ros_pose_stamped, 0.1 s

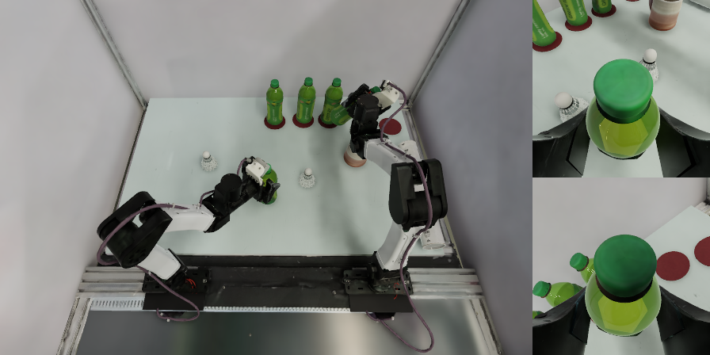R 546 -285 218, 94 -31 -15, -34 -81 -48, 66. L 300 20 122, 71 -67 -20, -69 -73 0, 66. Camera -178 4 939, 51 3 -86, 1 -100 -2
right_pose: {position: {x: 0.5457, y: -0.2852, z: 0.2177}, orientation: {x: -0.694, y: 0.303, z: -0.651, w: 0.059}}
right_gripper: {position: 0.0656}
left_pose: {position: {x: 0.3004, y: 0.0198, z: 0.1221}, orientation: {x: 0.719, y: -0.288, z: 0.588, w: 0.232}}
left_gripper: {position: 0.0657}

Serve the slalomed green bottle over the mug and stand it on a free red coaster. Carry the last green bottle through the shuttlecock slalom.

right_pose: {position: {x: 0.5714, y: -0.3077, z: 0.2252}, orientation: {x: -0.745, y: 0.219, z: -0.630, w: -0.008}}
right_gripper: {position: 0.0243}
left_gripper: {position: 0.0244}
